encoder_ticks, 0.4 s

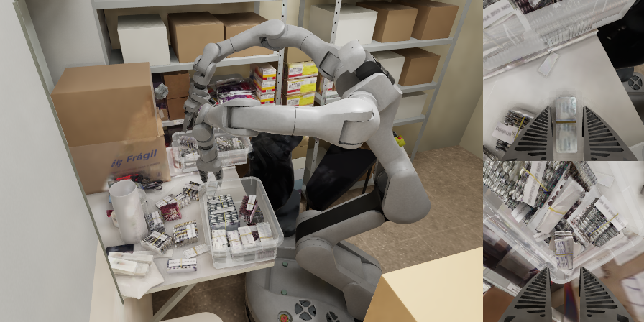R joints 65 -40 -138 -69 -21 39 39, 671 -341 176, 34 -10 -94, 28 96 0, 55. L joints -43 6 117 -73 -65 44 -34, 501 -93 39, -1 -24 -97, -100 0 1, 56. Camera 219 1010 932, 11 -82 -56, -99 -14 0
2787,1592,478,1262,1811,2491,2493,55,1561,2116,3383,1221,1310,2548,1659,56

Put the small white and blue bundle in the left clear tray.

2787,1592,478,1262,1811,2491,2493,56,1576,2109,3387,1235,1315,2541,1663,56
